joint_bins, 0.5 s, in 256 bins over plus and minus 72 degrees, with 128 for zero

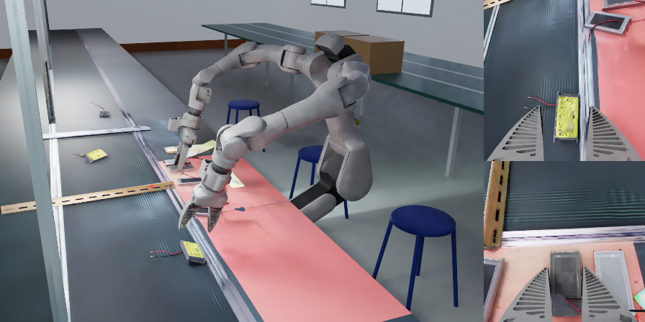R joints 33 -82 -122 -106 122 -44 -35, 514 -388 28, 33 1 -94, -2 -100 -1, 59. L joints -31 61 122 -71 -32 -4 -56, 625 329 90, 24 -34 -91, -97 -2 -25, 85. Camera 965 1688 815, -32 -88 -34, -94 34 0

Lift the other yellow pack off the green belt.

131 128 129 128 131 125 126 153 131 129 127 126 134 127 133 182
